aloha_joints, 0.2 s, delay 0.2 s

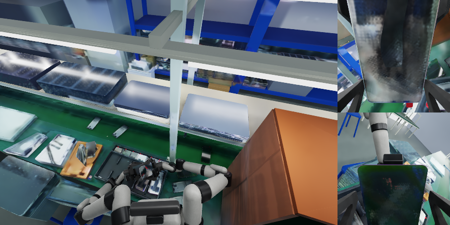R joints -46 48 -76 -115 4 -32 -22, 271 108 264, -21 96 -18, 74 27 62, 88. L joints 5 64 -28 -100 12 -73 -28, 321 127 193, 19 -96 20, -74 -27 -61, 75. Camera -104 -43 1264, 67 -3 -74, -4 -100 0
[0.085, 1.113, -0.484, -1.750, 0.217, -1.278, -0.490, 0.83, -0.802, 0.843, -1.326, -2.002, 0.068, -0.562, -0.389, 0.98]

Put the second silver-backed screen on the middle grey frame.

[0.085, 1.113, -0.484, -1.749, 0.217, -1.278, -0.490, 0.70, -0.796, 0.820, -1.329, -1.994, 0.061, -0.541, -0.384, 0.97]
